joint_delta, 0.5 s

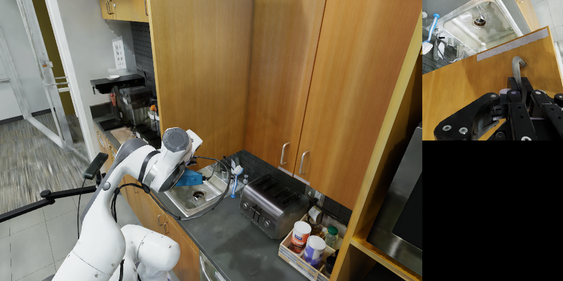R joints 26 -84 -16 -144 12 98 -35, 205 84 561, 37 62 -69, -83 55 4, 10. Camera -208 -630 1096, 55 69 -46, 78 -62 0

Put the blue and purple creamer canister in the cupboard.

R488504512505485501499520
